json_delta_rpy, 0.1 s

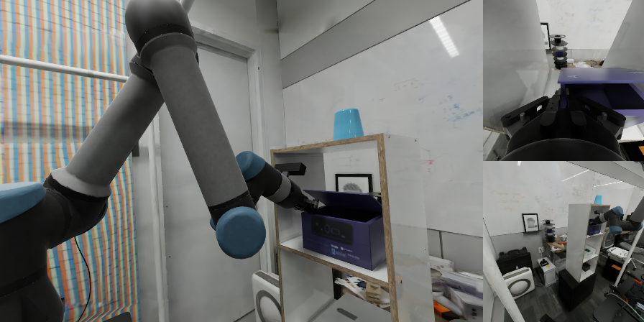R 650 -77 106, 85 4 -52, 5 -100 0, 8. Camera 142 -458 254, 57 82 3, 82 -57 -7

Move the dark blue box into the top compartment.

{"arm": {"grip": 0.30}}
